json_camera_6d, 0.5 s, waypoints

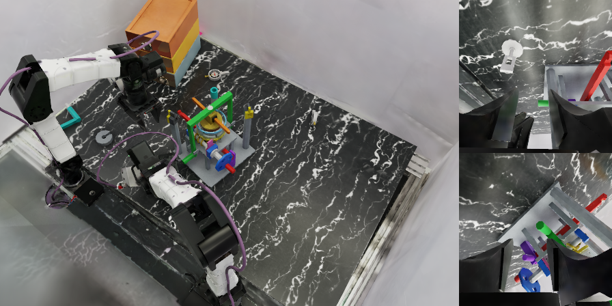R -160 48 1153, -4 -3 100, -18 -98 -4, 49. L -249 -93 1202, -2 51 86, 73 -58 36, 44. Camera 1105, 1 -53 -85
{"right": {"position": [-0.160, 0.048, 1.153], "rotation": [-0.982, 0.184, -0.033, -0.183, -0.982, -0.040], "gripper": 0.049}, "left": {"position": [-0.249, -0.093, 1.202], "rotation": [-0.687, -0.634, 0.355, 0.726, -0.583, 0.365], "gripper": 0.044}}

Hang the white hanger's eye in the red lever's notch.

{"right": {"position": [-0.193, 0.048, 1.133], "rotation": [-0.900, -0.232, -0.368, 0.325, -0.921, -0.214], "gripper": 0.050}, "left": {"position": [-0.283, -0.064, 1.190], "rotation": [-0.557, -0.718, 0.416, 0.830, -0.475, 0.292], "gripper": 0.046}}
